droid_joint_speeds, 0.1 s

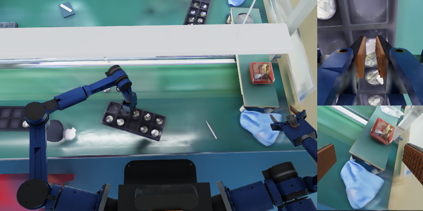R joints 85 -89 -152 76 116 -35, 324 -506 358, 80 3 -60, 30 -89 35, 75. L joints 1 66 -67 81 -74 55, 454 149 61, 1 -1 -100, 93 -37 1, 12. Camera -14 21 1295, 38 -1 -93, -2 -100 0

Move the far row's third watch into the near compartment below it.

[0.00, 0.00, 0.00, 0.00, 0.00, 0.00, 0.00, 0.01, 0.00, 0.00, 0.00, 0.00, 0.00, 0.93]
